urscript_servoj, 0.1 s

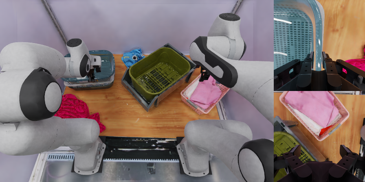R joints -1 -40 0 -153 -1 113 44, 331 -312 302, -1 -2 -100, -100 -1 1, 85. L joints 3 -16 -2 -160 0 148 37, 395 313 158, 8 1 -100, -99 -15 -8, 18. Camera -161 10 953, 50 2 -86, 1 -100 -1
servoj([-0.0090, -0.7012, 0.0025, -2.6753, -0.0190, 1.9661, 0.7741]) # right
rq_move(0) # right
servoj([0.0444, -0.2827, -0.0313, -2.7856, -0.0016, 2.5819, 0.6485]) # left
rq_move(202) # left

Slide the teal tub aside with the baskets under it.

servoj([0.0661, -0.1930, -0.1006, -2.6950, 0.0111, 2.5680, 0.3985]) # left
rq_move(255) # left
